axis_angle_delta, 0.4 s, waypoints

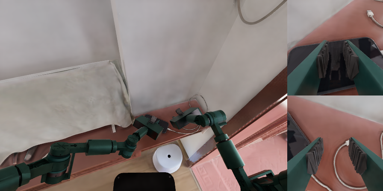R 480 -213 66, 53 13 -84, 47 -87 16, 41. L 468 -80 37, 64 -44 -63, -57 -82 -1, 23. Base. Camera 63 -3 832, 61 0 -79, -1 -100 -1

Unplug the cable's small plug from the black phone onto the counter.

right position: -1.7 0.9 -0.8; rotation: -0.38 0.64 0.66 11.2; gripper: 3.6
left position: -0.1 0.2 -0.2; rotation: 0.21 0.73 0.65 0.8; gripper: 2.2
base: 0.0 0.0 0.0
